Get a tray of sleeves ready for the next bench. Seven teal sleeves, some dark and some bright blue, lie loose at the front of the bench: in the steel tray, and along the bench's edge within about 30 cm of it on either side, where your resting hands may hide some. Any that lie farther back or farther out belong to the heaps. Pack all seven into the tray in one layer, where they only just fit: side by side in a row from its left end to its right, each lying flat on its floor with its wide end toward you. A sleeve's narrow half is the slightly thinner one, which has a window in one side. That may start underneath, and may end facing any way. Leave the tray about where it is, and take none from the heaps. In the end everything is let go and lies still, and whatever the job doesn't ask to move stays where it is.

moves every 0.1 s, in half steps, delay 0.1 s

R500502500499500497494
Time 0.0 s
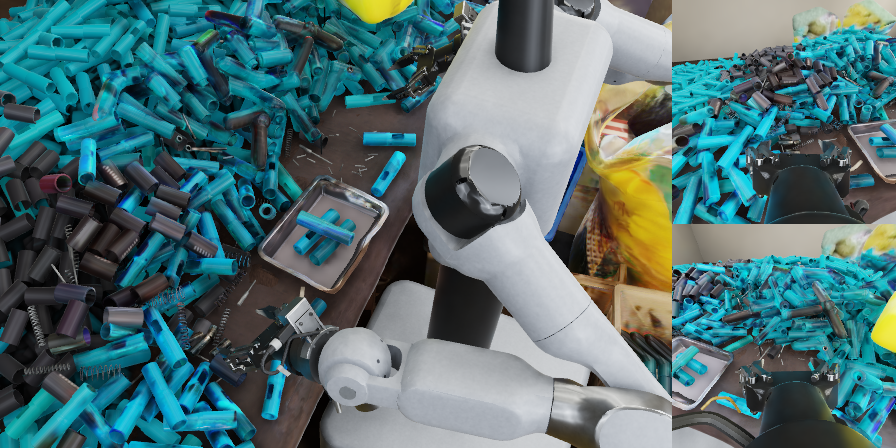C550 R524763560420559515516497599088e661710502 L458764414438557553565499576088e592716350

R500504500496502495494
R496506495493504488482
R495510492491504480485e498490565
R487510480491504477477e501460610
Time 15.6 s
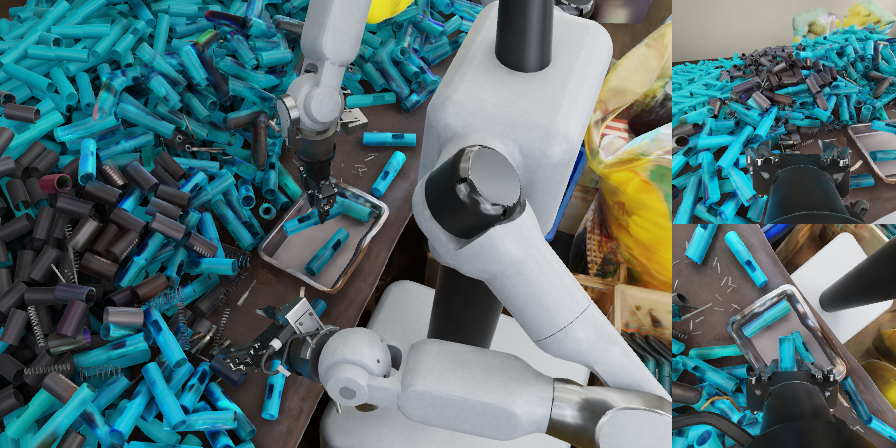C550 R491785488500600499539500408029e514645547 L458764414438557553565499576088e592716350

R538506526501582498490e531538560
R538510526501582498490e535552568
R544514516498578499490
R540514516500574500490
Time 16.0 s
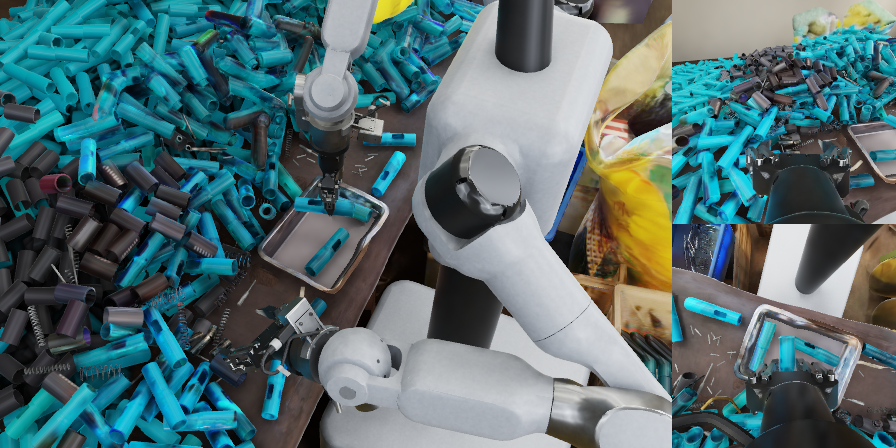C550 R497786494499600500478500402029e520650557 L458764414438557553565499576088e592716350

R531512511499548497490
R520508506499524497490
R506504502500512500490
R507502500
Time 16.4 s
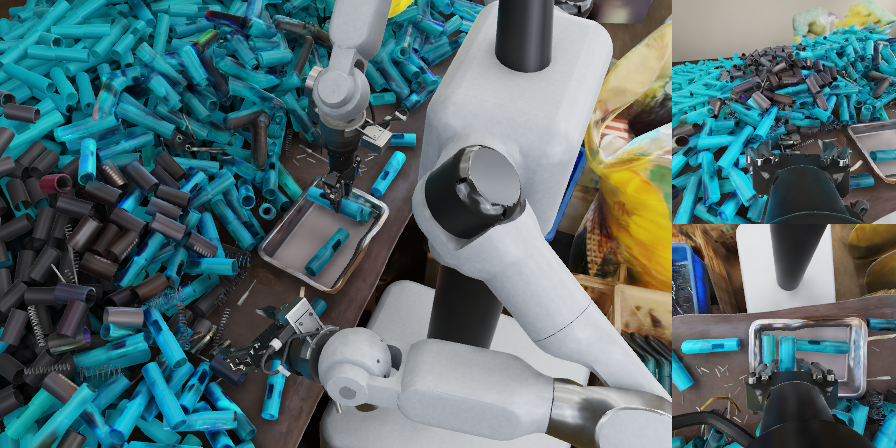C550 R501788496500600500449500414029e523654562 L458764414438557553565499576088e592716350

R506500499
R506500499
hold
hold
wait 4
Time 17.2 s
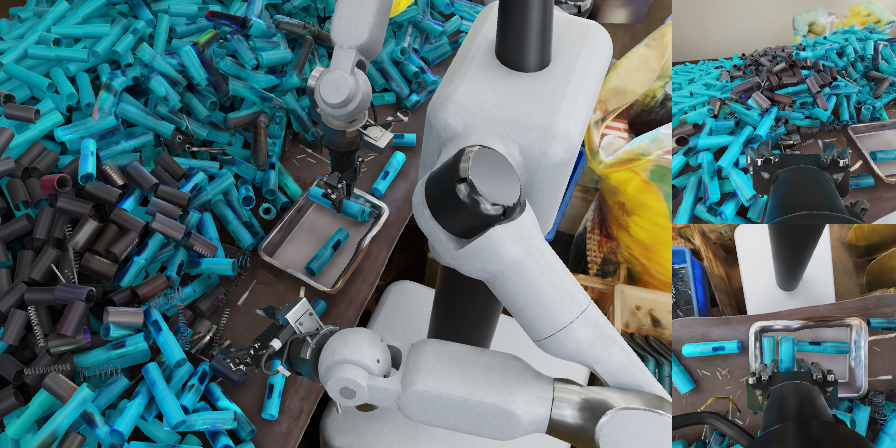C550 R502788496500600500449500414029e523655562 L458764414438557553565499576088e592716350

hold
R500510500500498500490
R502522501500496500490
R501534503
R501540503
R499538502
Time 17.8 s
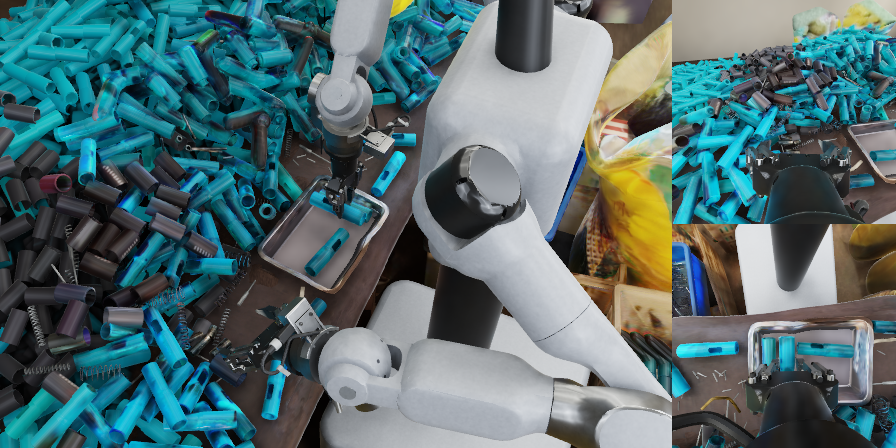C550 R503793496500600500450500413029e522657561 L458764414438557553565499576088e592716350

R499534502
R500524504
R500516507
R502508511
